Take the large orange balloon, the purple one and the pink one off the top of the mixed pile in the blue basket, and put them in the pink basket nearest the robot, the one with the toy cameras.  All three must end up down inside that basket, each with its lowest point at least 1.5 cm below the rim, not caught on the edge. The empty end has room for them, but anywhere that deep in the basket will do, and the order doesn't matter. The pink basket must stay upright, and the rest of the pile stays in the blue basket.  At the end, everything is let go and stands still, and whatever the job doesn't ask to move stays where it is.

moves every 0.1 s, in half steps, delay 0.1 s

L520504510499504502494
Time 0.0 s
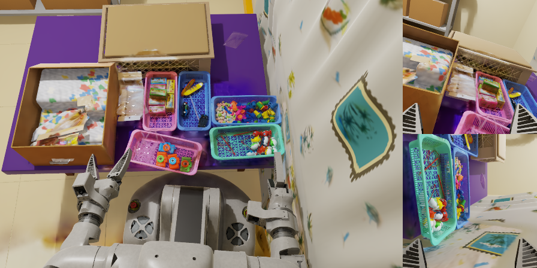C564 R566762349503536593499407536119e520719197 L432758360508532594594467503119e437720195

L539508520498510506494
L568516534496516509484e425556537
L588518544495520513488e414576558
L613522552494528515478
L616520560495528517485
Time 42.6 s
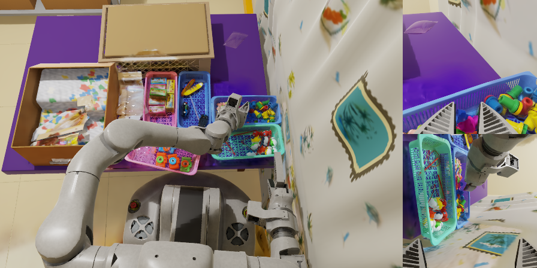C564 R566762349503536593499407536119e520719197 L546796432540556573590490459029e454692343

L497512497
L497508497
L496506499
L496506499
L496506499
hold
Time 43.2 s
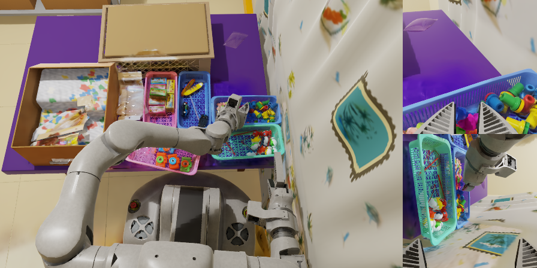C564 R566762349503536593499407536119e520719197 L546797432539557572590490459029e454693343

hold
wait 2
L500506500
L500510500
L501510498
L501508498
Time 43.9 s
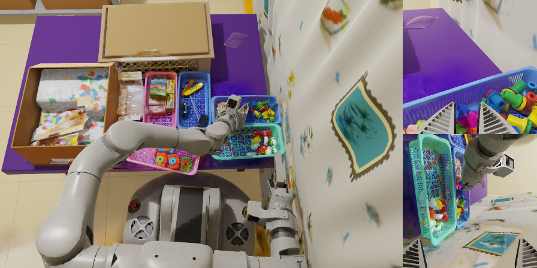C564 R566762349503536593499407536119e520719197 L546799432539557572591490459029e455694343

L500508500
L501504503
L502502501
L502502501
hold
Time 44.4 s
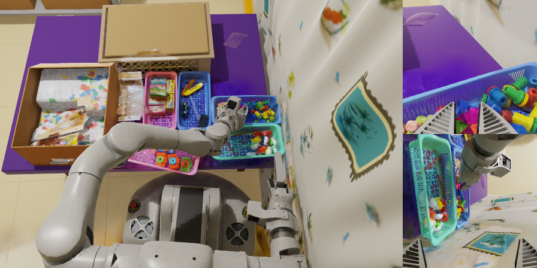C564 R566762349503536593499407536119e520719197 L546801432539557572591490459029e455695343

hold
hold
hold
hold
hold
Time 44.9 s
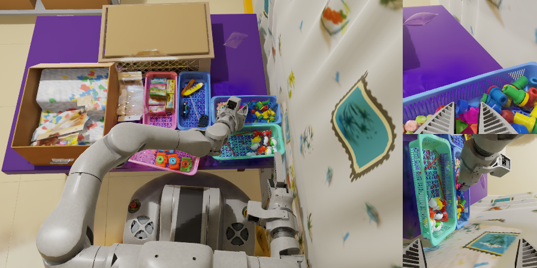C564 R566762349503536593499407536119e520719197 L546801432539557572591490459029e455695342

hold
L500500500
L501502498
L501502498498498499495
L500502500498498499495
L498500499500498500495
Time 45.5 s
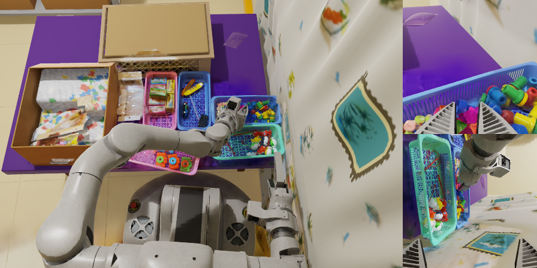C564 R566762349503536593499407536119e520719197 L547801432539557572591489459025e456696342

L496502500499498502495
L497502501499500502495
L498502499498500499495
L498502499498500499495
L497502501500500500495
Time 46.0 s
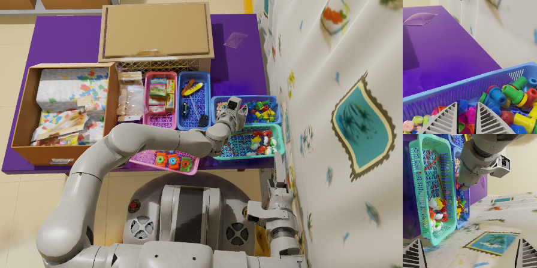C564 R566762349503536593499407536119e520719197 L546801432539557572591489459021e456696342

L498502499500500500508
hold
hold
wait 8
L498496499
L499492497
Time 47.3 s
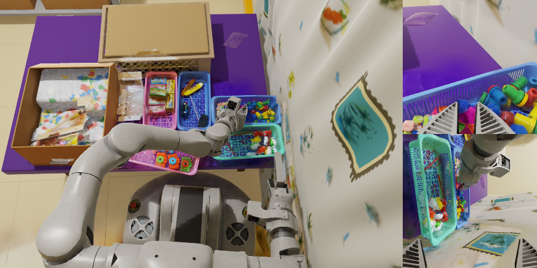C564 R566762349503536593499407536119e520719197 L546801432539557572591489459021e455695343

L499486497
L499482497
L500484500
L503488503
L503492503
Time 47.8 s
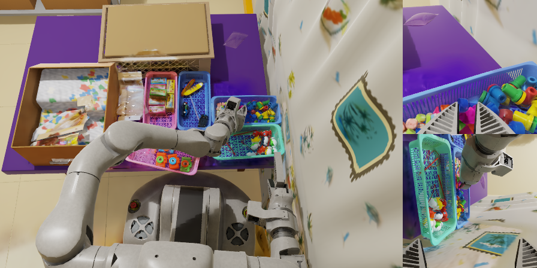C564 R566762349503536593499407536119e520719197 L545800430539558572591490459021e454694343

L503492503
L505492504
L505492504
L503492503
L501494503
L502496501
hold
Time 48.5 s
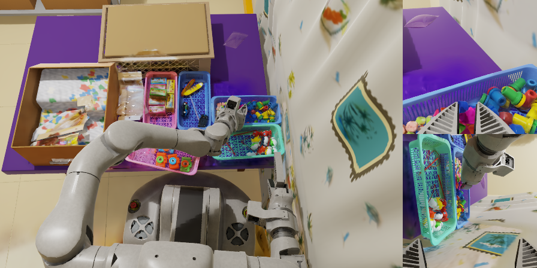C564 R566762349503536593499407536119e520719197 L546799431539557572591489459021e454692343

hold
L499480493500498504500
L496460488501498509500
L483444478500500511500
L466440473502500512500
L429458463501498507500
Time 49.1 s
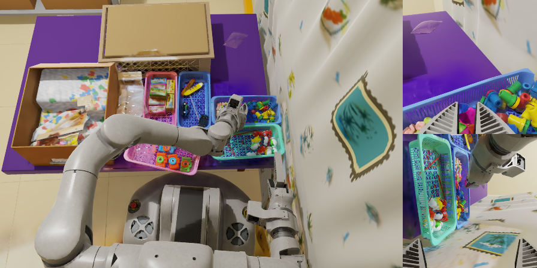C564 R566762349503536593499407536119e520719197 L542789427534559573592495461021e449686345

L402478454
L385490454
L384488455500498500500
L382488455
L384486455
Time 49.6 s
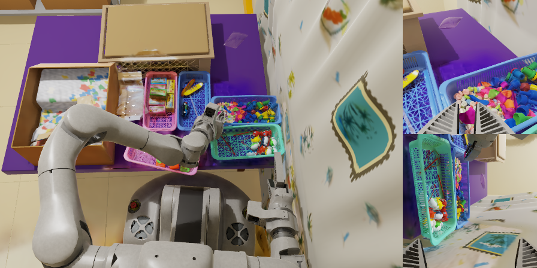C564 R566762349503536593499407536119e520719197 L516787414533560573592497461021e428678346

L385490454498496499500
L387490454
L388490453496494500500
L388492451495492502500
L390492451496490500500
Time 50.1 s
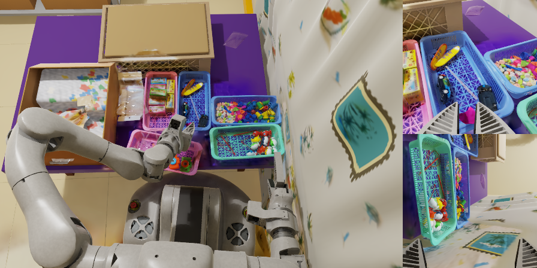C564 R566762349503536593499407536119e520719197 L488787400529563572594497465021e406673340

L391496450496490500500
L391494450496490500500
L393492450495492502500
L406506456493492501500
L417516464496492500500e414518407
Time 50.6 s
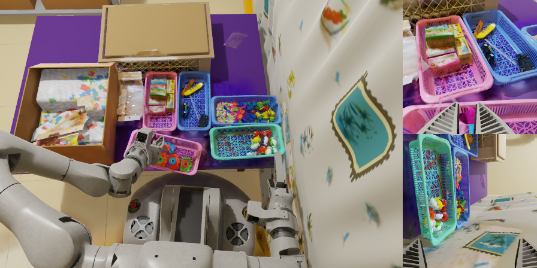C564 R566762349503536593499407536119e520719197 L460789386522569570596497473021e387671327

L446538478496496500500e440538435
L464564481493498501500
L483560489
L493548491
L500528496e497522497
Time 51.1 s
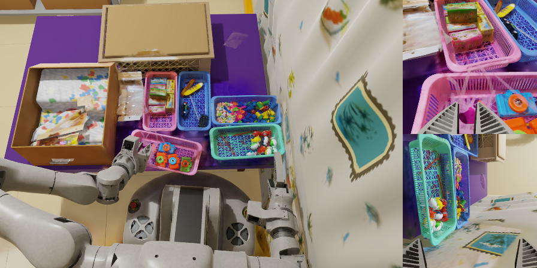C564 R566762349503536593499407536119e520719197 L452799383520571568597496475021e379677319

L501518496e493516491
L499514493497502501515
L498508495497502501515
L499504497497502501510
hold
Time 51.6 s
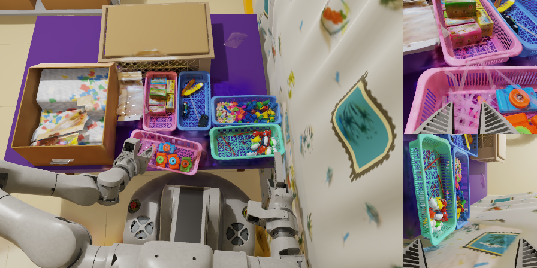C564 R566762349503536593499407536119e520719197 L453801383521571567597496475034e378679319

hold
hold
hold
L500486500
L500470500
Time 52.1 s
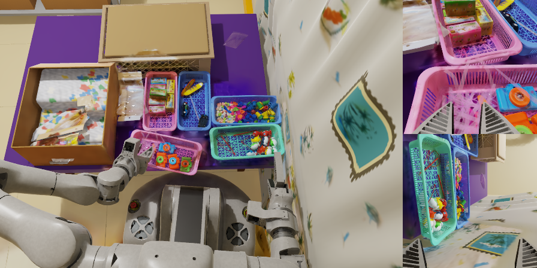C564 R566762349503536593499407536119e520719197 L452801383520571567597497474035e377678317

L503446499
L503432499
L510424496
L513424490e473486448
L514438486e479494457
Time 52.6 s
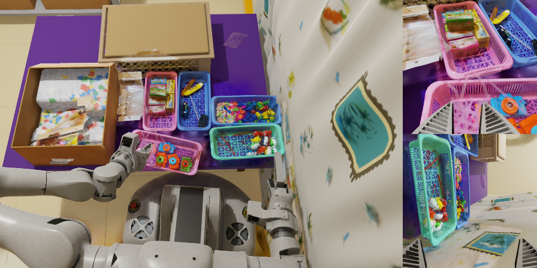C564 R566762349503536593499407536119e520719197 L454786381521572567596496474035e373672309

L512452487
L507476492
L503490497
hold
hold
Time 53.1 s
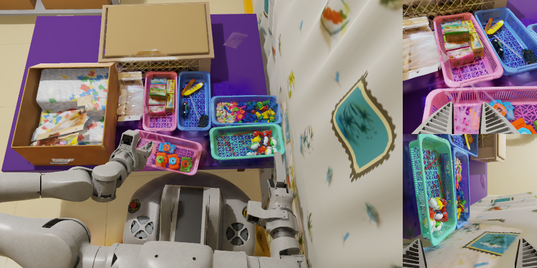C564 R566762349503536593499407536119e520719197 L455780380521571567597496474035e370671304

L501502496
L501502496
hold
hold
hold
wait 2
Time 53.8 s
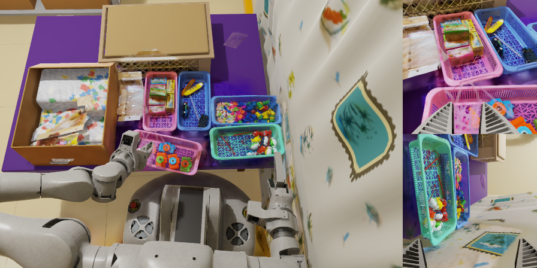C564 R566762349503536593499407536119e520719197 L455781379521571567597496474035e370671304

hold
hold
hold
hold
hold
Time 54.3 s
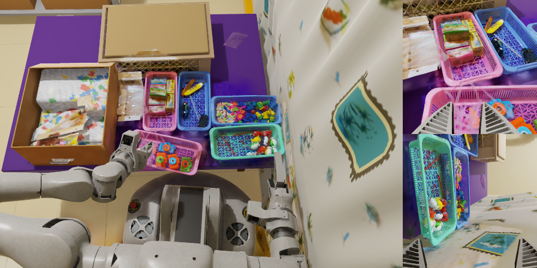C564 R566762349503536593499407536119e520719197 L455781379521571567597496474035e371671304

hold
hold
hold
hold
hold
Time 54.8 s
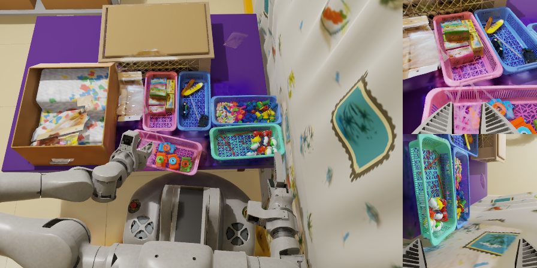C564 R566762349503536593499407536119e520719197 L455781379521571567597496474035e371671304

done
